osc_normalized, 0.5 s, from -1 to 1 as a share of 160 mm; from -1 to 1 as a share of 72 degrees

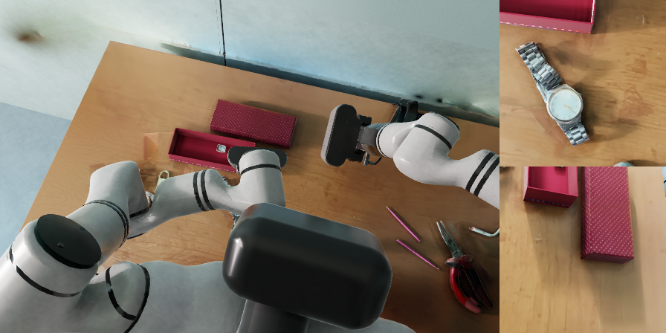R 433 -65 99, 38 25 -89, 92 3 40, 23. L 208 59 37, 0 -1 -100, 18 -98 1, 50. Camera -26 13 1010, 35 10 -93, 27 -96 0

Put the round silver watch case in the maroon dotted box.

[0.000, 0.000, 0.000, 0.000, 0.000, 0.000, 0.31, -0.001, -0.003, -0.101, -0.002, 0.002, 0.000, 0.74]
